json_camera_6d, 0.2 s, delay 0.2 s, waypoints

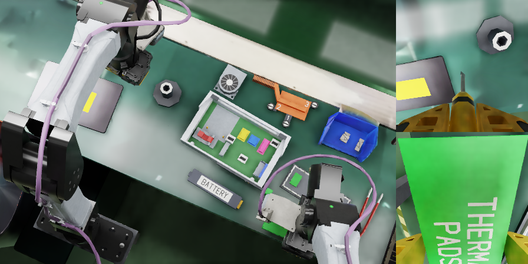R 215 201 1009, -1 26 97, 40 -89 24, 62. L -137 -121 975, 0 24 97, 85 50 -13, 19. Camera 1064, 0 -24 -97
{"right": {"position": [0.215, 0.201, 1.009], "rotation": [-0.918, -0.385, 0.095, 0.397, -0.887, 0.238], "gripper": 0.062}, "left": {"position": [-0.137, -0.121, 0.975], "rotation": [0.520, -0.830, 0.200, 0.854, 0.505, -0.126], "gripper": 0.019}}

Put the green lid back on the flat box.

{"right": {"position": [0.215, 0.198, 1.004], "rotation": [-0.919, -0.384, 0.086, 0.394, -0.893, 0.217], "gripper": 0.060}, "left": {"position": [-0.137, -0.121, 0.975], "rotation": [0.517, -0.832, 0.204, 0.856, 0.502, -0.121], "gripper": 0.005}}
